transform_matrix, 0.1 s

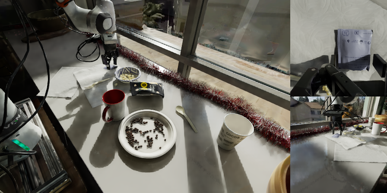R 531 184 22, -4 2 -100, 93 38 -3, 66. Camera 141 -537 490, 51 54 -67, 74 -68 1
matrix: -0.375 0.926 -0.039 0.531 0.927 0.376 0.018 0.184 0.031 -0.029 -0.999 0.022; gripper: 0.066

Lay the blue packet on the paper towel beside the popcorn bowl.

matrix: -0.367 0.930 -0.008 0.537 0.930 0.367 0.001 0.185 0.004 -0.007 -1.000 0.018; gripper: 0.088
